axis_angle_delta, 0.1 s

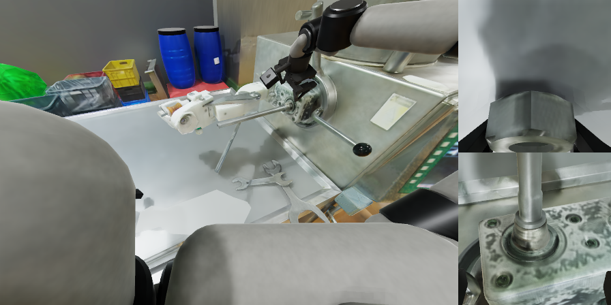R 571 -155 354, 38 -16 -91, 88 36 30, 89. L 240 488 20, -38 27 -88, -58 -82 0, 46. Base. Camera 64 59 566, 70 0 -72, -1 -100 0

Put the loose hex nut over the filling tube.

right position: 0.0 0.0 0.0; rotation: -0.78 -0.03 0.63 0.1
left position: -0.5 -0.8 1.3; rotation: -0.64 0.65 -0.41 1.4; gripper: 0.0
base: 0.0 0.0 0.0
